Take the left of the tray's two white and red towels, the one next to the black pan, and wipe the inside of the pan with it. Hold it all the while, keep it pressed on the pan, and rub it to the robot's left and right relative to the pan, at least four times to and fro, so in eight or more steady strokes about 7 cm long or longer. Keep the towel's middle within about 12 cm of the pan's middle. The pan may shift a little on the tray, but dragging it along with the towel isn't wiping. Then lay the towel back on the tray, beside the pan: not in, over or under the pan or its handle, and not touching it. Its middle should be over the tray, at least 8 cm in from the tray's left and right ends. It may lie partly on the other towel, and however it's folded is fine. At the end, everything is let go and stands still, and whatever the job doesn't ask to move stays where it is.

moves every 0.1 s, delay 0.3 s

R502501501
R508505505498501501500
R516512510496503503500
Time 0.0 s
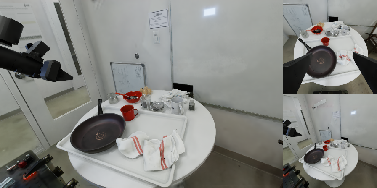C526 R425534372545562564582500443087

R523518516495504505500
R530525519494505507500
R536532520493506508500
R541540520492507508500
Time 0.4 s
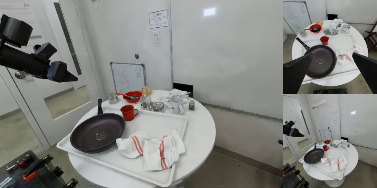C526 R429538374545565561581500441086

R544548520492507509500
R545556517491508510500
R545561513491508510500
R543565508491508510500
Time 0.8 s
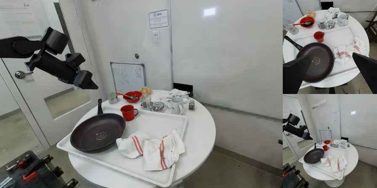C526 R444553382542576549575501434086

R539568505492508510500
R535567501493507509500
R530563497493507508500
R523557495494506508500
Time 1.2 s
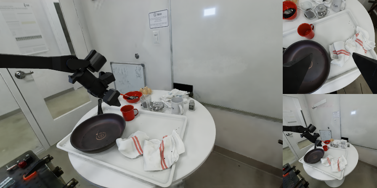C526 R461578386535587534567502426086

R517548494495505507500
R512536494497504505500
R507521497498502502500
R503507499
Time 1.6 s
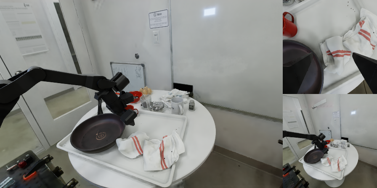C526 R472604384527594522559502420086

hold
hold
hold
hold
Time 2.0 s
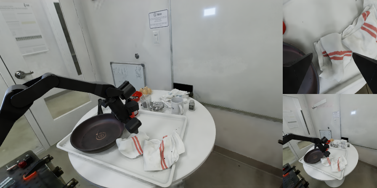C526 R474612383524595519557502418086

R501503496500498500460
R501506491499497499460
R501506490499496499460
R501507495499498499477
R500508499
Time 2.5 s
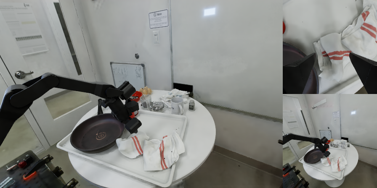C526 R474612382524595519558502419062

R499509500
R499510500
R499509500
R499508500
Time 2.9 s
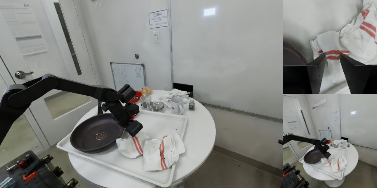C526 R474615380525595519560500420028

R499507500
R499507501
R500506500
R500506500
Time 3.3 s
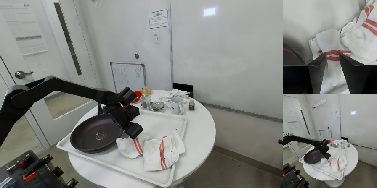C526 R474618380525595519560500420027

R500505500
R500505500
R500505500
R499506500
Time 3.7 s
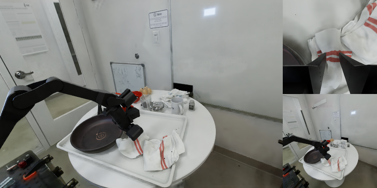C526 R474620380525595519560500420027

R499507499
R499506499
R500505500
R499506500
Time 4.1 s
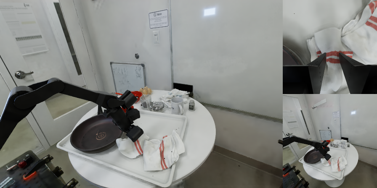C526 R474622380525595519560500420027

R499504499500500501473
R498503500500500501473
R498503500500500501485
R497505500499499501493
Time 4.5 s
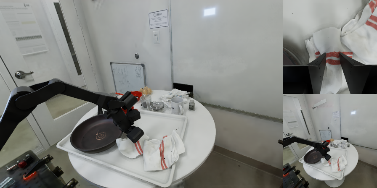C526 R475622380526595519560500420021

R498505499499500501493
R498504499499500501493
R498505499
R498504498
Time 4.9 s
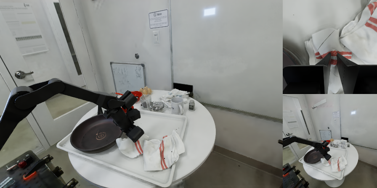C526 R475622380526595520560500420007

R497504499
R498504499
R498504499
R498504500
R498504499
R498504499
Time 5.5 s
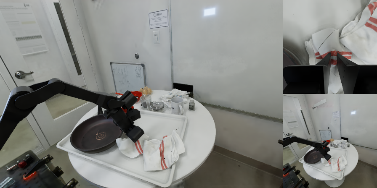C526 R475622380526595520560500420007

R498504499
R498504499
R497504499
R498503499
R498504499
R498504499
R498504499
R498497500
R497492500
R496488500
R498486502
R500489502
R499489502
R499486502
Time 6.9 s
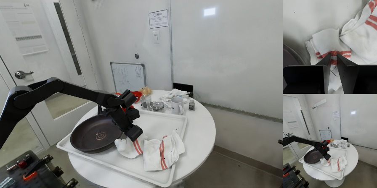C526 R473620380524595518560500420007

R498483502
R498482502
R498484502
R499483502
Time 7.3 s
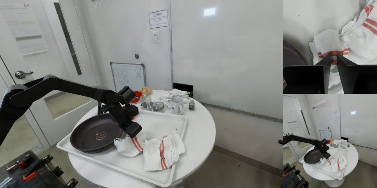C526 R473616380524595518560500420007

R498485502
R498485502
R498484502
R499482502
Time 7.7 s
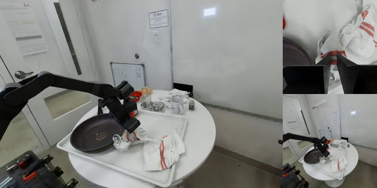C526 R472610381524595518560500420007

R498483502
R498483502
R499484502
R498484501
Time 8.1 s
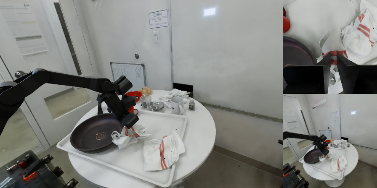C526 R471604381524595518560500420007

R498484502
R498484502
R497483502
R498482502
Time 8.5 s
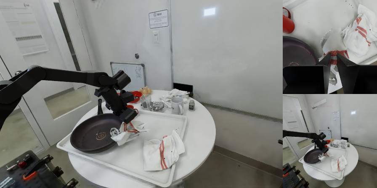C526 R470598382524595518560500420007

R499484501
R499490501
R500496501
hold
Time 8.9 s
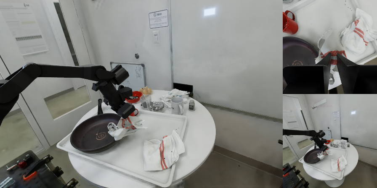C526 R470593382524595518560500420007

hold
hold
hold
hold
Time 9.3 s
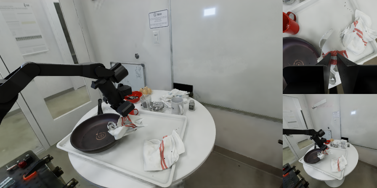C526 R469591383524595518560500420007

hold
hold
R490499506500498500493
R462500521500493500493
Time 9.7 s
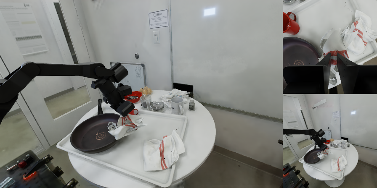C526 R469591383524595519560500420007

R428502536500487500493
R404504540500483499493
R397506531500482500493
R411506517500485500493
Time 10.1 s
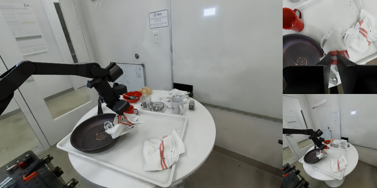C526 R460591388523595520565500424007

R443505506500491500493
R477503501499496500493
R496501499
hold
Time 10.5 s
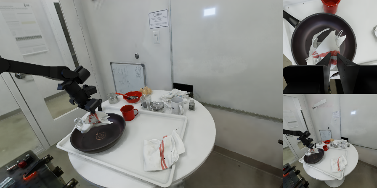C526 R423592399518595525580500441007

hold
hold
hold
hold
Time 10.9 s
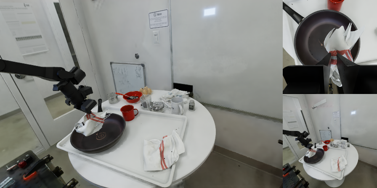C526 R420592399518595525581499442007

hold
R500506501
R499512502
R499515502
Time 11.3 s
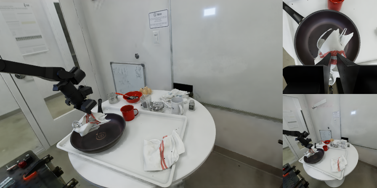C526 R420592399518595525581499442007

R500515502
R500513502
R499513502
R500513502
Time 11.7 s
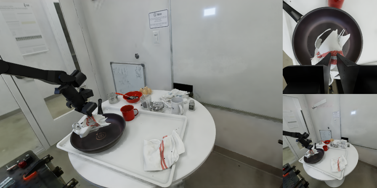C526 R420597399518595525582499442007

R499515502
R500515502
R500512502
R499510506
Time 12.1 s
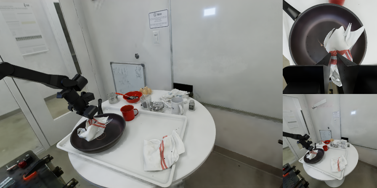C526 R420602400518595525582499442007

R498508511
R497508513
R497508513
R497508513
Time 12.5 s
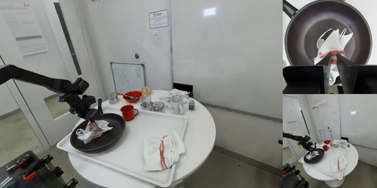C526 R419607401518595524582499442007

R498507512
R498507512
R498507512
R498508512
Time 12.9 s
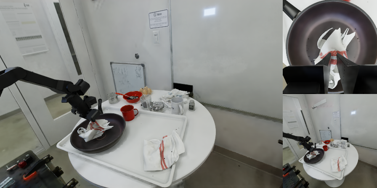C526 R418610406518595525582499442007

R497508513
R497508512
R497509508
R497512504
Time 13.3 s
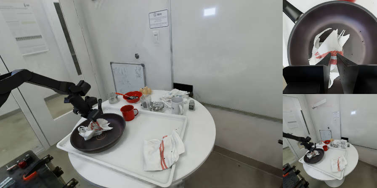C526 R417614411518595525582499442007

R497513501
R500513495
R503515490
R505517486
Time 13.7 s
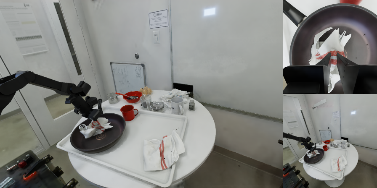C526 R416615415520594526582499442007

R504510491
R504508491
R506507489
R508508486
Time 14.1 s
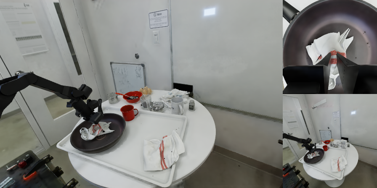C526 R418619412520594526581499442007

R509508486
R507507488
R509507488
R510507487
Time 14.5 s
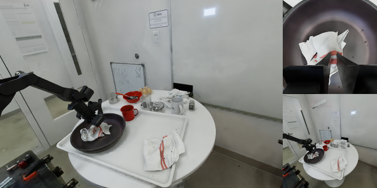C526 R420621409519594527582500442007

R512507487
R513507486
R512507487
R512507486
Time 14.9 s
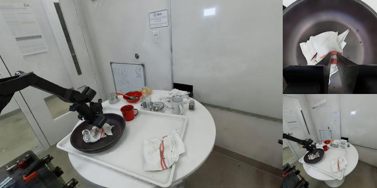C526 R424621406519594528582500443007

R512507486
R512507486
R511508486
R501508493
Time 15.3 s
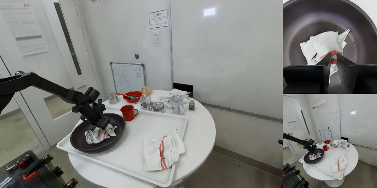C526 R429621403519594529582501443007

R492507500
R487507503
R485507505
R484507505
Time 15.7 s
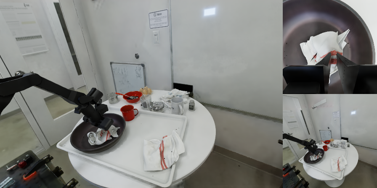C526 R433621401520594528582500442007

R483507505
R484507505
R484507505
R483507506
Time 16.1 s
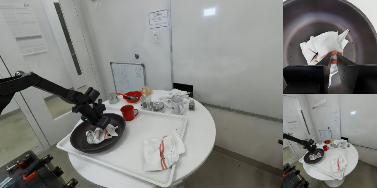C526 R429621404522594527581498442007

R483507506
R484507505
R484507505
R484507506
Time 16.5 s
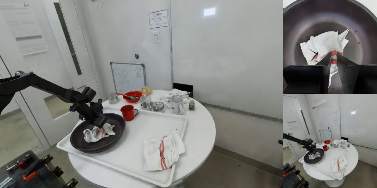C526 R424621407522594527581498442007

R484507506
R484507506
R484507505
R484507505
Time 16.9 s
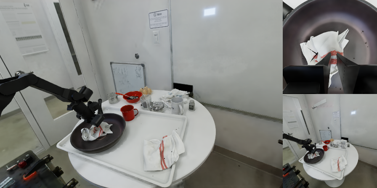C526 R419621411522594528581498442007

R484508504
R494507498
R503507492
R508508488
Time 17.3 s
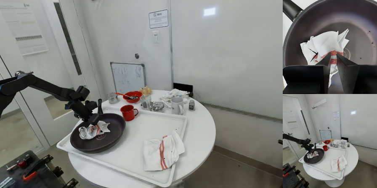C526 R414621414522594528581498442007

R511508486
R512508485
R512508484
R512507485
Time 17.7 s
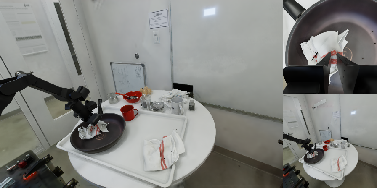C526 R414621414519594529582501443007

R512508485
R511508485
R511508485
R512508485
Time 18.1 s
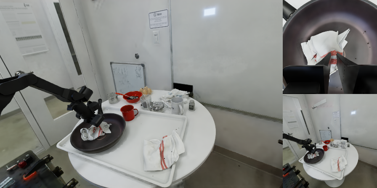C526 R419621410519594529582501443007

R512508486
R512507486
R511507485
R511508484
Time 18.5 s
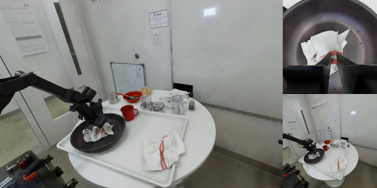C526 R424621407519594529582501443007

R511508485
R511508485
R511508485
R502507492
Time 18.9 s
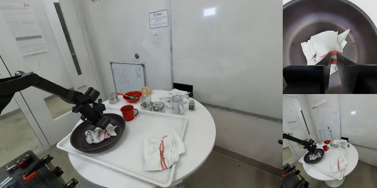C526 R429621404520594529582501443007

R492508499
R487507503
R485507504
R484506505
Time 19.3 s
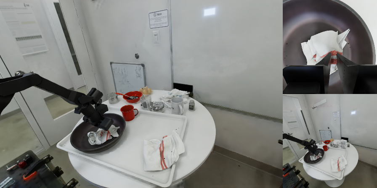C526 R433621401520594529582500443007

R483507506
R484508505
R484507505
R484507505
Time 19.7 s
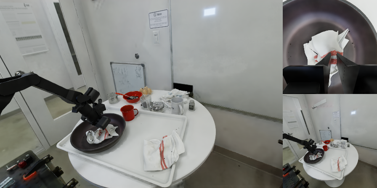C526 R429621404522594527581498442007

R484507505
R483507506
R484507505
R484507505
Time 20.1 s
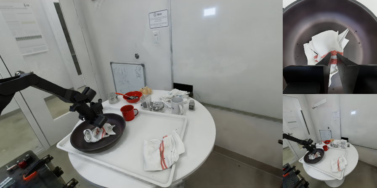C526 R424621407522594527581498442007

R485507505
R484507506
R484507505
R484508505
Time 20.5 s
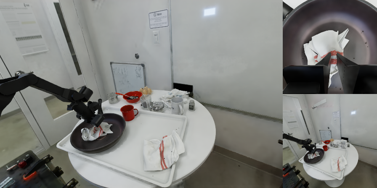C526 R419621411522594528581498442007

R484508505
R494507499
R503507491
R508508487
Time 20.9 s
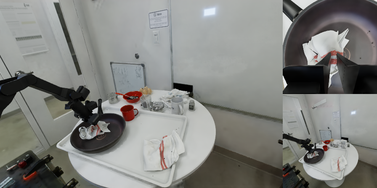C526 R414621414522594527581498441007

R510508486
R512508485
R512508485
R512508485
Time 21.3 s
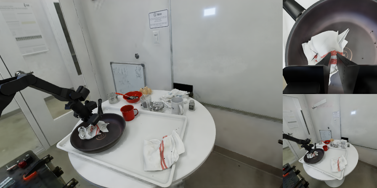C526 R414621414519594529582501443007

R512508485
R513508484
R512508484
R512508485
